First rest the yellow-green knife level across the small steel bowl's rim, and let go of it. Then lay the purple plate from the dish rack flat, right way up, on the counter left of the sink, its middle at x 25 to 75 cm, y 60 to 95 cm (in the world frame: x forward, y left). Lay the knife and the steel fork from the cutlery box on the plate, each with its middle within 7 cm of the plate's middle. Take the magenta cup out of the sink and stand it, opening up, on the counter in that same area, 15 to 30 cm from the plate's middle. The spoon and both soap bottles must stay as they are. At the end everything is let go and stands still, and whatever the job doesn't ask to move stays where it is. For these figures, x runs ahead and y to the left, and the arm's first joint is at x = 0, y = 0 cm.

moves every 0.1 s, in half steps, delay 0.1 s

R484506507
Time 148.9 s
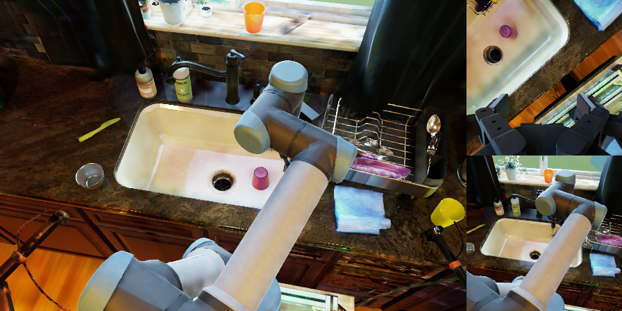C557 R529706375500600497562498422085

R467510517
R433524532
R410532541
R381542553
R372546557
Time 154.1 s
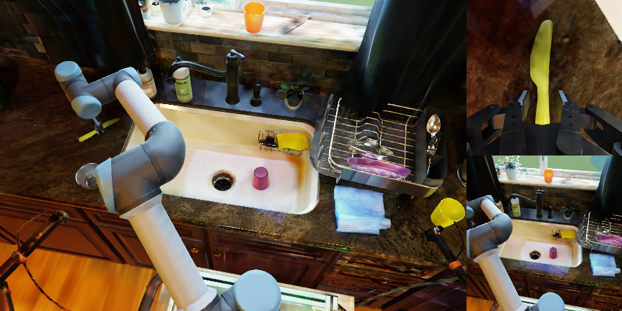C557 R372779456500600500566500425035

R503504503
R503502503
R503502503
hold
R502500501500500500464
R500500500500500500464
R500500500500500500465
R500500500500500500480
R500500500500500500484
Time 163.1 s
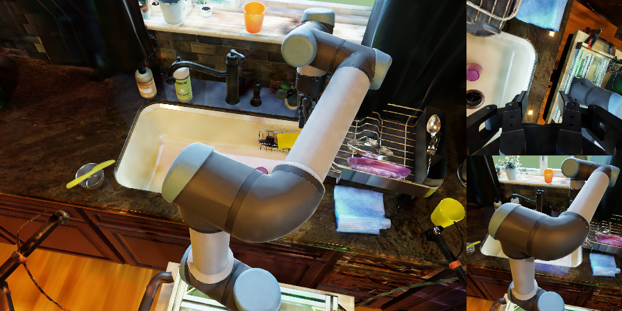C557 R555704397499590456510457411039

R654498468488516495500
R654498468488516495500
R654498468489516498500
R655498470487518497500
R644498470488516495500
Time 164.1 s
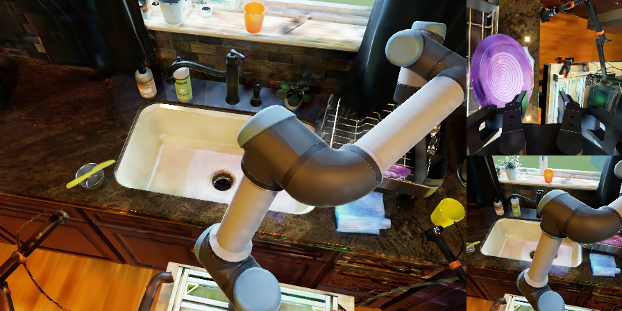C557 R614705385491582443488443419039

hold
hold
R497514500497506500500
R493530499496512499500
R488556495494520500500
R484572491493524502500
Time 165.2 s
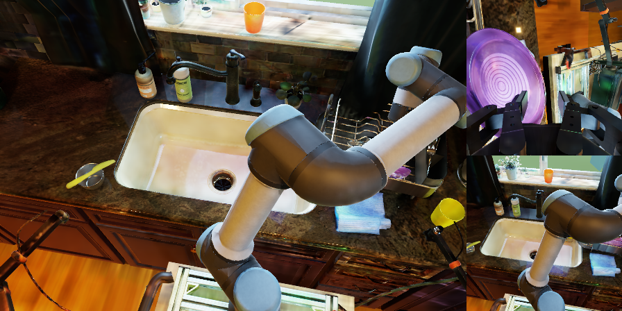C557 R611721382482579441477438425039

R498502493
R498494499
R498494499
R498496499
hold
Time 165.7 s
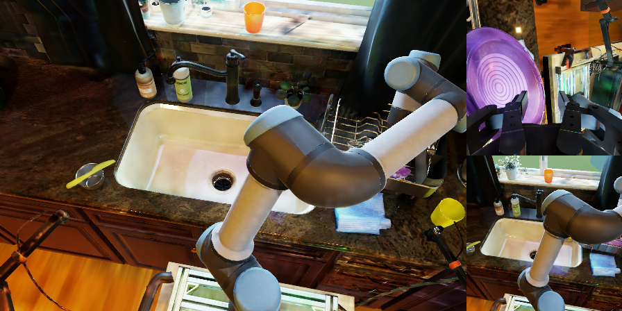C557 R610722380482579441477439425039

hold
hold
R500500500500500500460
R500500500500500500460
R500500500500500500461
R500500500500500500476
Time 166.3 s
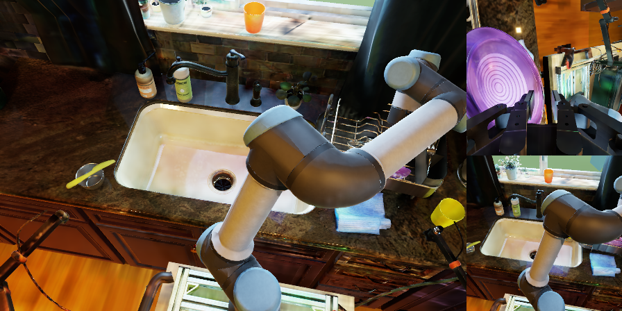C557 R610722380482579441477439424016

R500500500500500500492
hold
hold
hold
R498482496
R497462492
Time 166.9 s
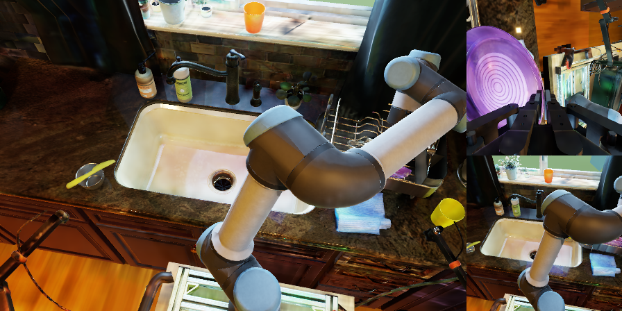C557 R610722380482579441477439425004

R494420479
R492392472
R485378471501498498496
R478386476503498500496
R449420488508494499496
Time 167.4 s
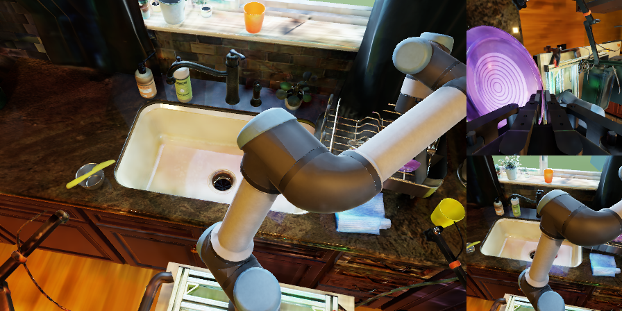C557 R608702375482579441478439424004

R425450502511490502496
R385484517519484503496
R366500527522482505496
R349510532525480505496
R345512533525480505496
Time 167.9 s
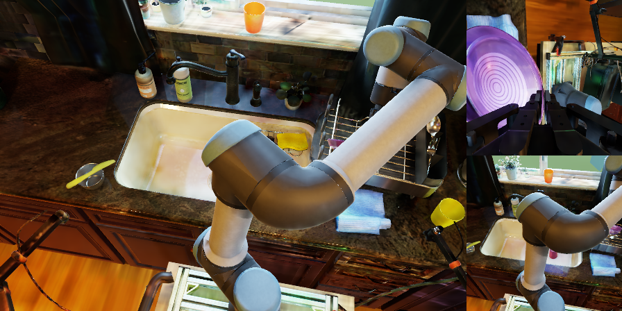C557 R586695377486585450487448416004

R344512535527480505496
R344514535527480505496
R345518536525480505496
R345522536525480505496
R348528539525480505496
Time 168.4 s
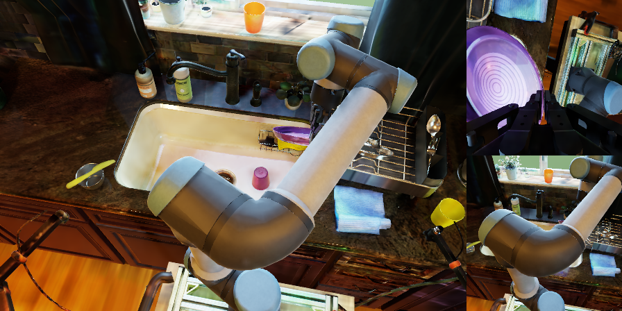C557 R547699386489594467504467406004

R347530540525480505496
R350536543525480505496
R350538543525480505496
R352546544525480505496
R352548547522480505496
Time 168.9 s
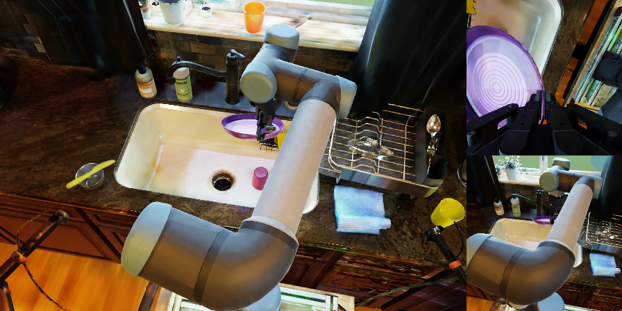C557 R513707395489598485520487403004

R356552548522482505496
R358556549522482505496
R359562551522482505496
R361566552522480505496
R361570552520482504496
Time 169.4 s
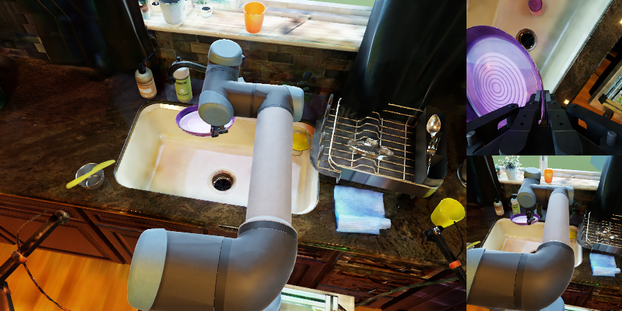C557 R485718405487599499533504406004

R364570552520482504496
R362572553520482504496
R364572552522482505496
R364574552519482506496
R364574552519482506496
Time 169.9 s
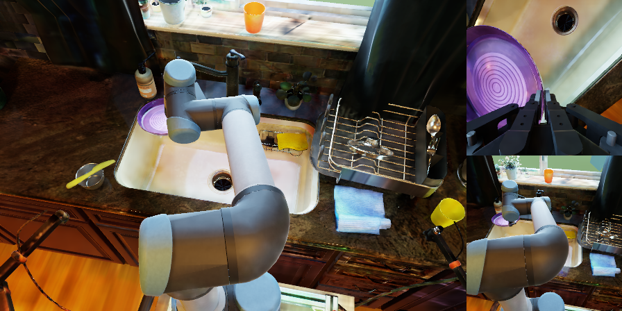C557 R454732418483597515546521414004

R364574552520482504496
R362572553522482505496
R362572553520484504496
R364574555517486504496
R367576554511490502496
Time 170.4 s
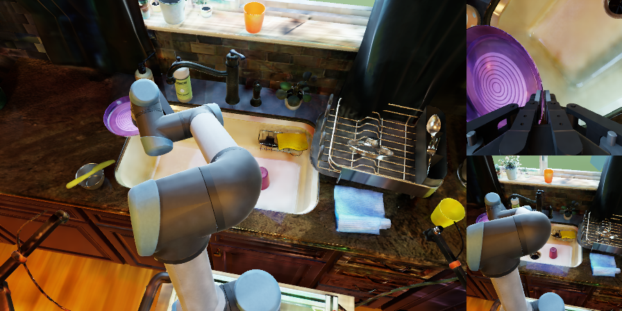C557 R424748429476593528556536426004

R370578557509492502496
R381574553
R393570548
R422554536
R443540527
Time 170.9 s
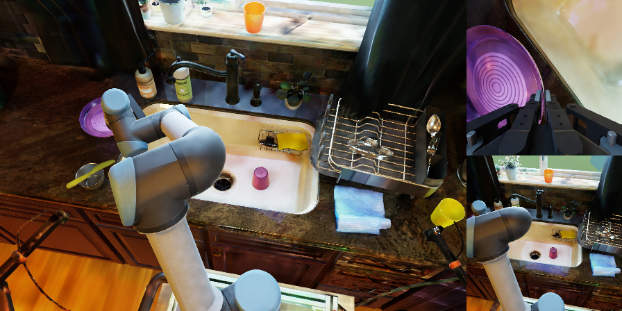C557 R395765442474591531559541430004

R471522512
R485512505
R497506500
R497504500
R497504500
R497504500
hold
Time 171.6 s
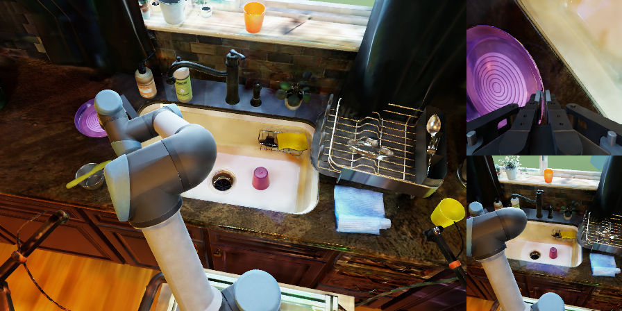C557 R392768443474591531559541430004

hold
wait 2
R500514500497498497496
R499526502495498496496
R499540502495498496496
R499542502
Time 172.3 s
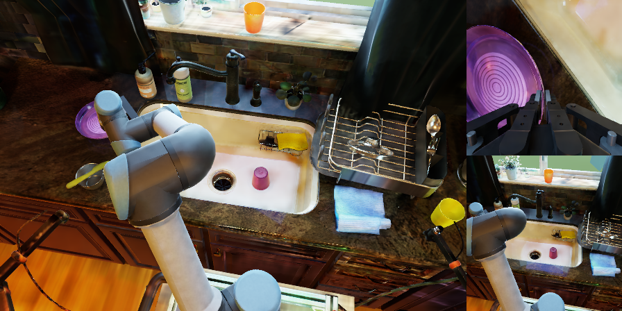C557 R392771444475592529560539430004

R500536500
R501528498
R501516496
R501510496
R503506497
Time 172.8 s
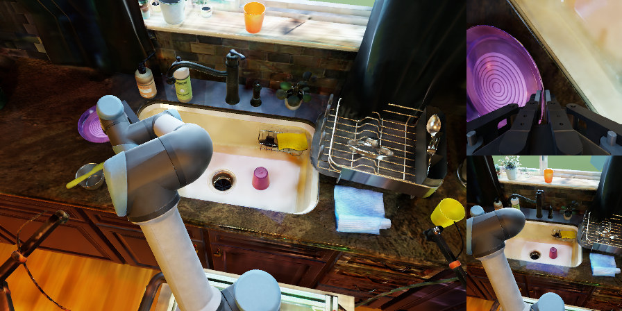C557 R391777444475592529560538430004

R503504497
hold
hold
R500500500498498499518
R500500500498498499518
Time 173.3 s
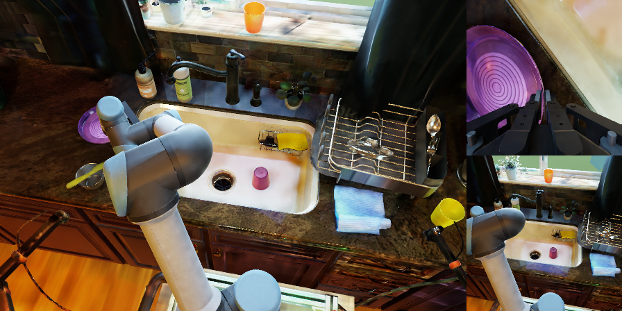C557 R392777443475593529560538430004

R500500500500500500518
R502500501500500500507
R502498501
R499498502
R504480495502500501518
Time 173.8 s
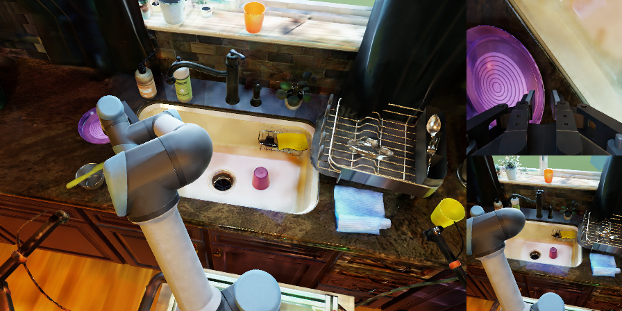C557 R392778443476593528561537430021

R508462491502500501518
R518428479500500500518
R525404471500500500505
R519394450495500496500
R505402436492500493500
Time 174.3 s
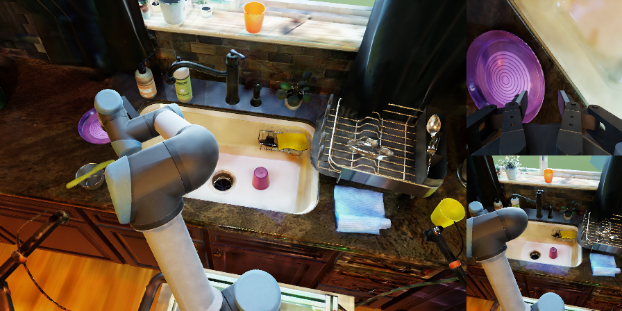C557 R395763438476593528561537430040

R476432408485500487500
R456452391480500483500
R436472374477500478500
R430476369475500476500
R434482377477500478500
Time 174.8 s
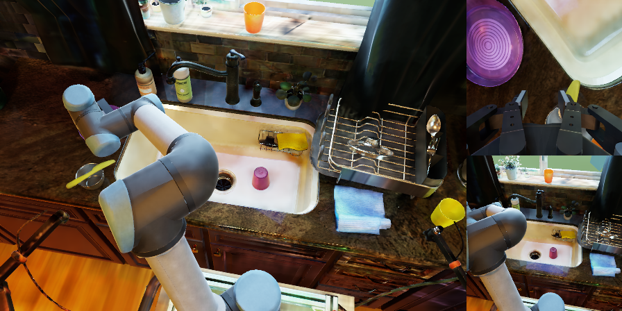C557 R386753413490599512565516426040

R442486392479500482500
R459490425485500487500
R469492447489500491500
R485496474494500495500
R492500488
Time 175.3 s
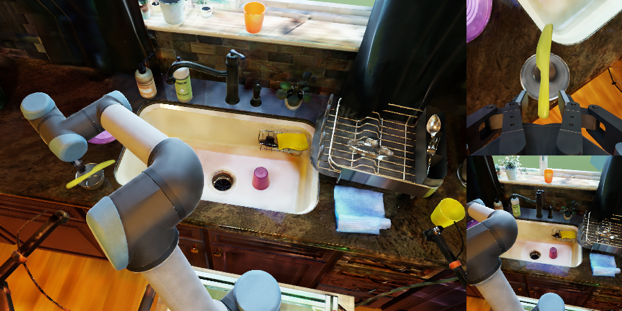C557 R377751397500600501565501424040

hold
hold
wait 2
R505514504
R511528509
R517550514500502500500
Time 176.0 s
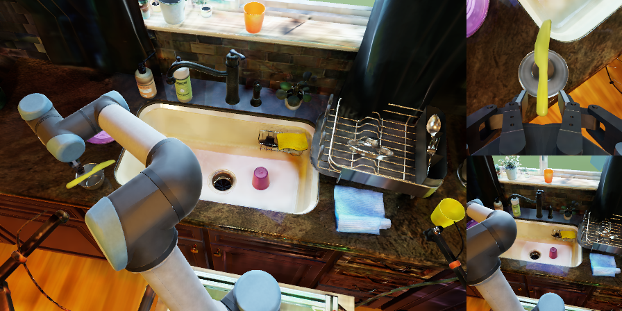C557 R377752397500600500566500424040

R520564517500504500500
R516564511
R510554506
R506540502
R504534501
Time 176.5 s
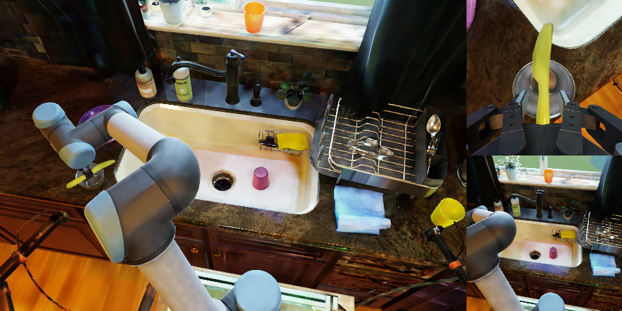C557 R379764399500600500564500423040

R504522501
R504512501
R504506501
R504504501
R503504500
hold
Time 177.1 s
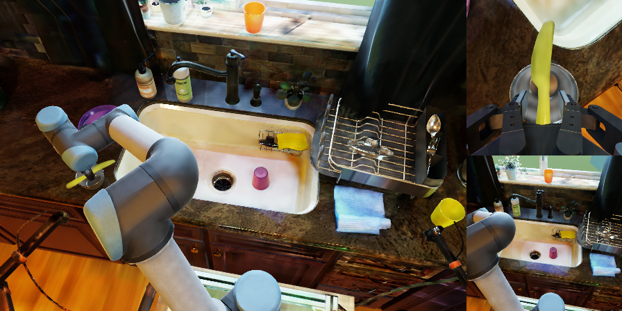C557 R380767399500600500564500423040

hold
R503500500500500500460
R501500498500500500460
R500500500500500500461
R500498500500500500476
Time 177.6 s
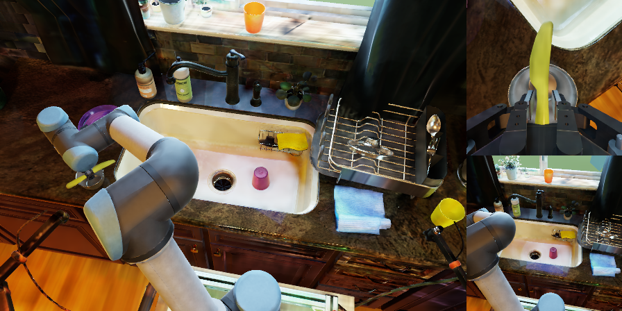C557 R380767399500600500564500423016

R500498500500500500484
R500498500500500500484
R500498500500500500484
hold
R499482502
R499464502500502500490
R494448519500514503490
R493442533502526504490
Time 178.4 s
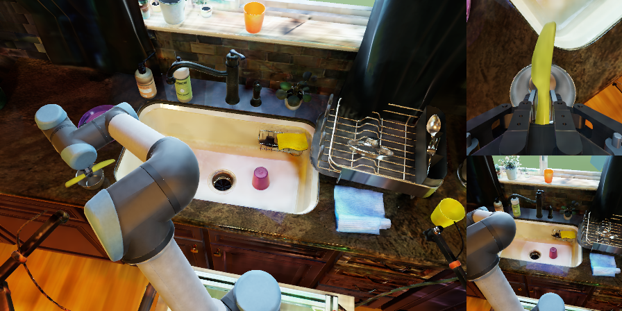C557 R380764399501600500563499423016

R486456562500546506490
R483474575500558506490
R480492591501568508490
R480498591501570508490
R479504598501570508490
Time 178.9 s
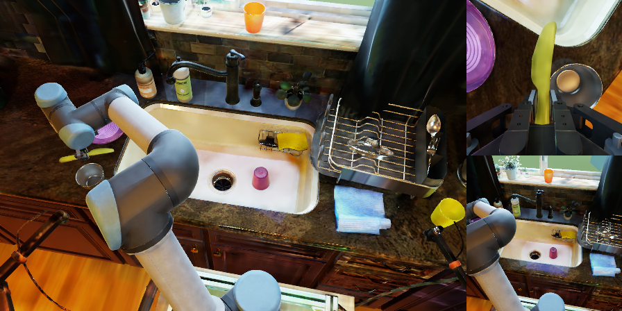C557 R377757414496600501528502404016

R479508601499570507490
R479516608499568507490
R477518610499570507490
R475524615500568506490
R475526618500568506490
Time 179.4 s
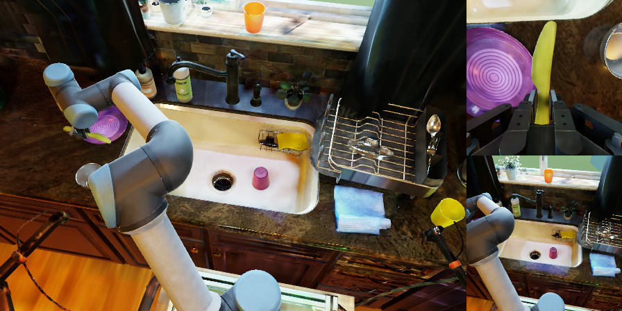C557 R372759438491600504474502403016

R480530607500556506490
R483526594500548506490
R489520565499534504490
R491516548500524503490
R497510521499512502490
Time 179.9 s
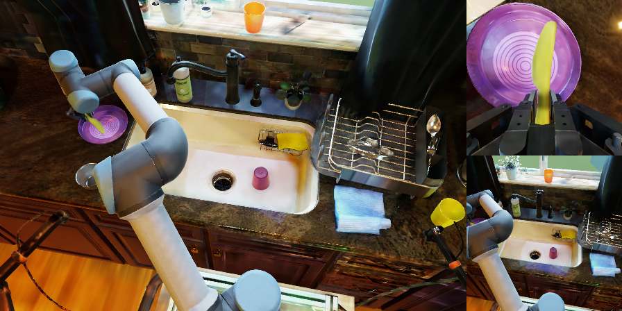C557 R367764458490599508439500421016

R498508511
R500504503
R500504503
R502504501
R502506501
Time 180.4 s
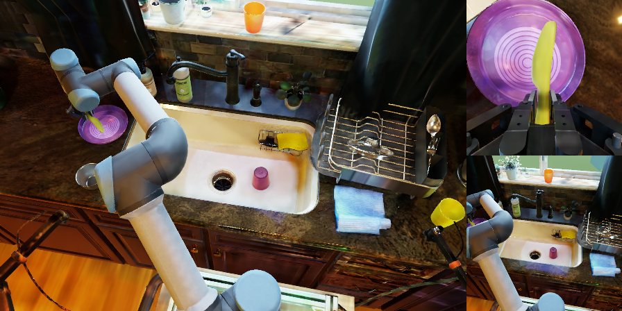C557 R367764460489599508436500423016

R502504501
hold
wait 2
R500516500
R498532499
R498548499
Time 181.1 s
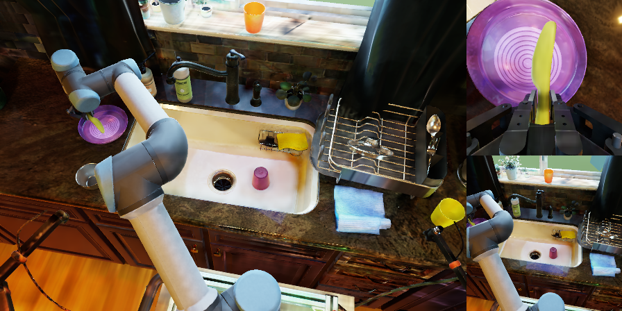C557 R367767460489599508436500423016

R498554499
R500546497
R500538497
R500520497
R500512497
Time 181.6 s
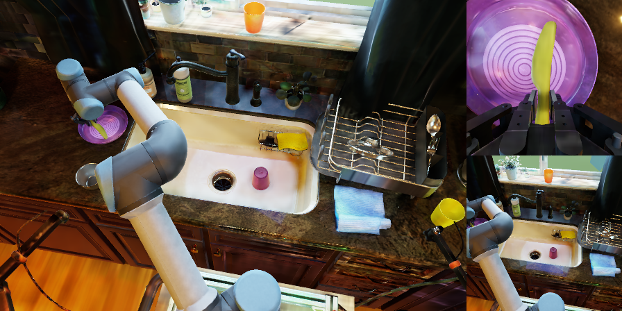C557 R367775460489599508436500423016

R500504497
hold
hold
hold
hold
R498500499500500500526
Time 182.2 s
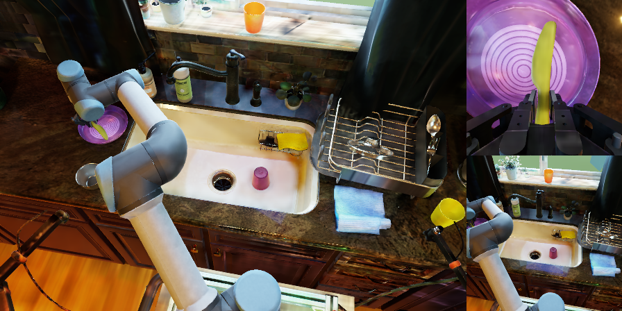C557 R367776460489599508436500423016

R498500499500500500526
R498500499501500498526
R500500500501500498518
R500500500500500500505
hold
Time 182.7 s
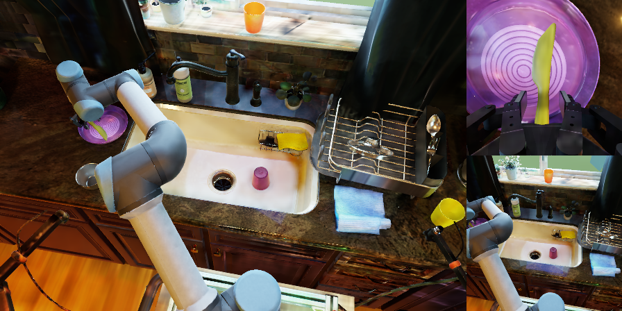C557 R367776460490599509436500423042

hold
hold
R505480497
R507460492
R519418484500498500500
R527390481
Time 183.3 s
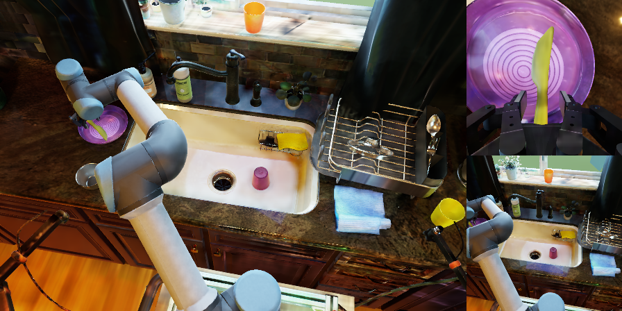C557 R368771459490599508436500423042

R557370470503492497500
R578368464504488495500
R609386456505482491500
R624406454505480491500
R641432452505476488500
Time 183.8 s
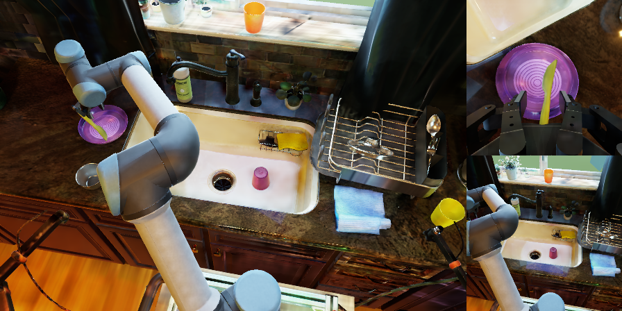C557 R384748451493599509443503418042

R645440453506474490500
R647448455506472490500
R647448455506472490500
R650452454506472487500
R651454456506474487500
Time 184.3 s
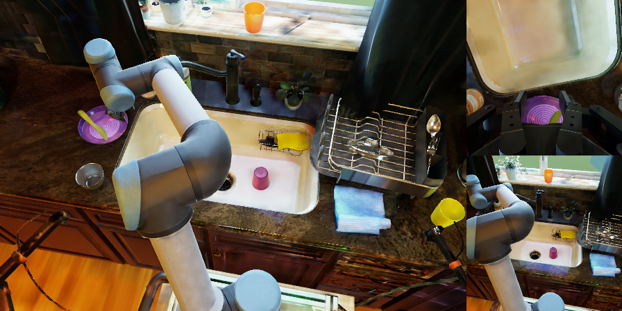C557 R420737439501599512465511407042

R651458458508474488500
R650460460508472488500
R654464461506470487500
R654466461506470487500
R656470462506472487500
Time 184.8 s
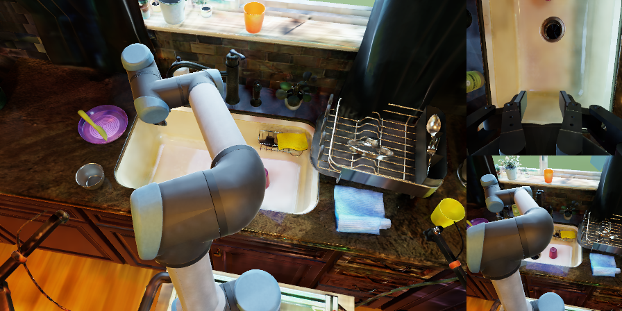C557 R451730431508598516485517403042

R655472464508472488500
R655476467506472487500
R656478468506470487500
R657480471507470485500
R657482471507470485500
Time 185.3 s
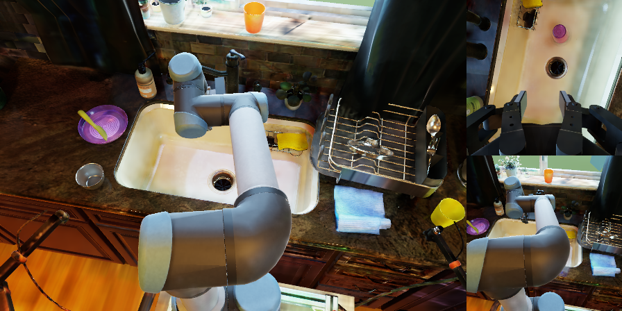C557 R486726423513597522510521403042

R657486474507470485500
R658488472506468487500
R658492475506468487500
R657492476507468485500
R656496478507470485500
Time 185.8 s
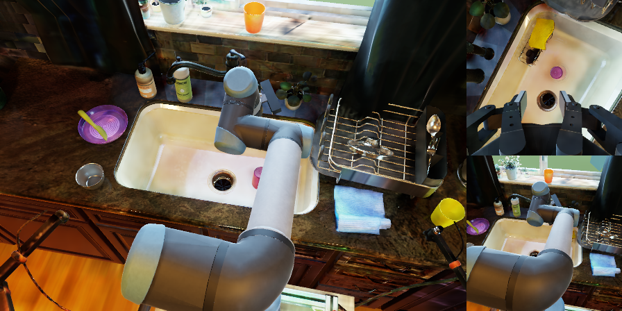C557 R522724417517594531536523409042

R656496478507470485500
R657496476505470485500
R659496478506468484500
R659496478506468484500
R656496478507468485500
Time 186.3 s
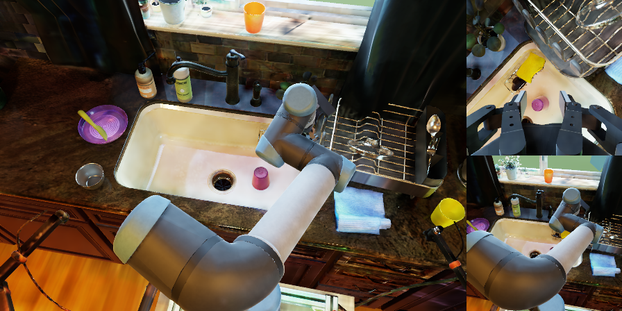C557 R561724412520589540561521424042

R656496478507468485500
R656496478507468485500
R659496481506470484500
R659496481506470484500
R659494481506470484500
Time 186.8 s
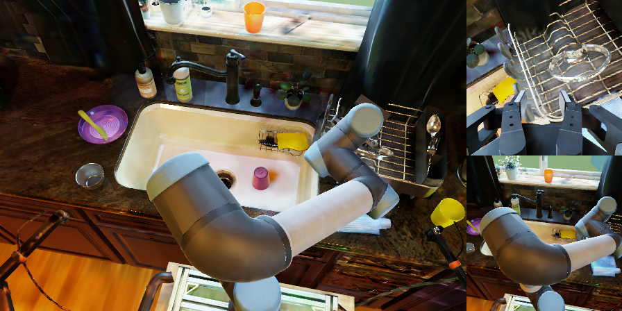C557 R593725407519586548578516440042

R660494479507468485500
R660494479506468484500
R660496479506468484500
R657494479506470484500
R657494479507470485500
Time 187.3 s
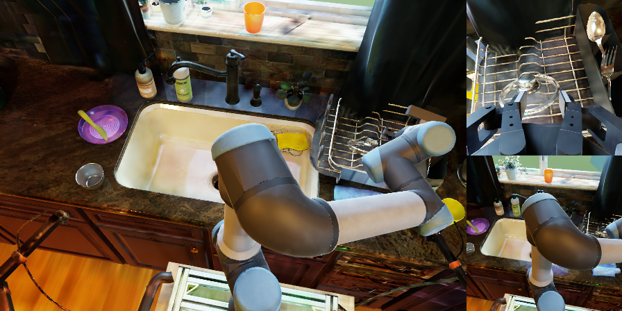C557 R629725403515582556592509462042

R643494480506472487500
R631496483505474488500
R593496487502482491500
R569496490504486493500
R531494495501494496500
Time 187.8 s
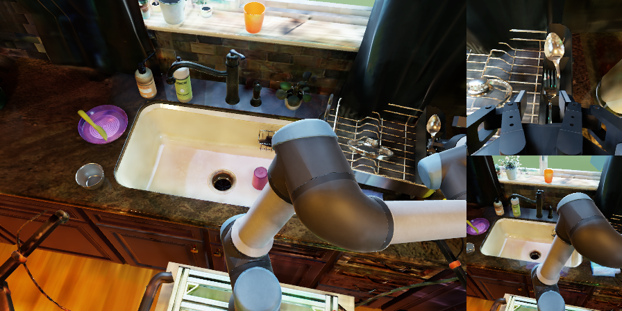C557 R657725399511578561598501481042

R515494497
R501494498
R502494501
R502494501
R502494501
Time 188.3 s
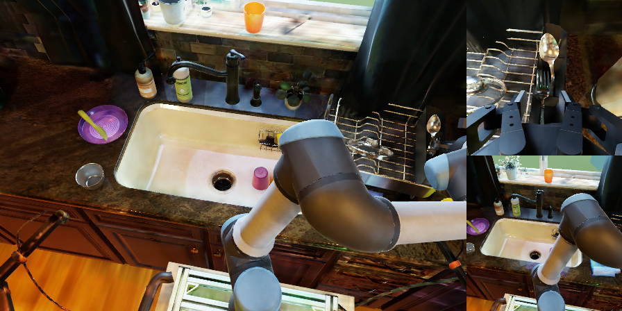C557 R660725398511578562598500483042

R500496500
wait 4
R501514514
R503530527500498500500
R507554548500496500500
R509568557500494500500
R507564553
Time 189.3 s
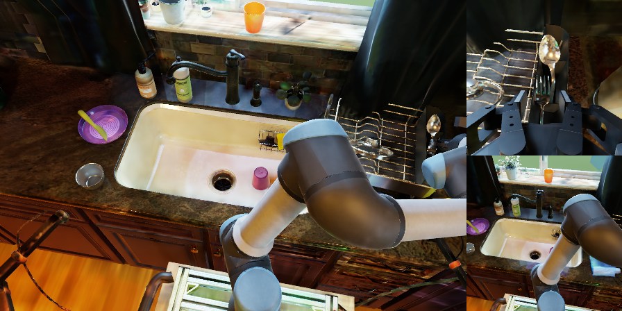C557 R661731405510578562599500485042

R506550539
R503536524
R503532521
R502520513
R502514507
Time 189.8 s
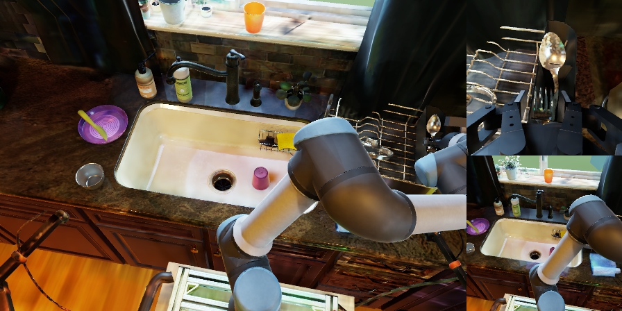C557 R661738411510578562599499485042

R502508501
R500508500
R500506500
R500506500
R500504500
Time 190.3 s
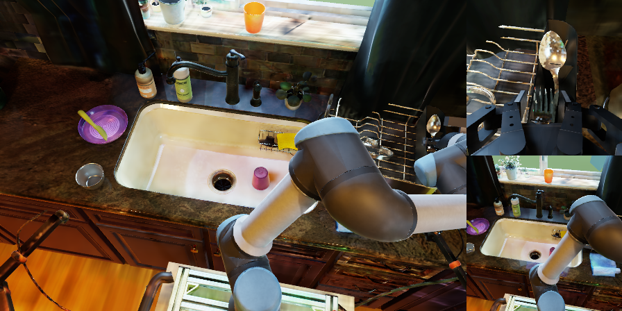C557 R662739412510578562599500485042

hold
hold
hold
R500500500500500500460
R500500500500500500460
R500500500500500500460
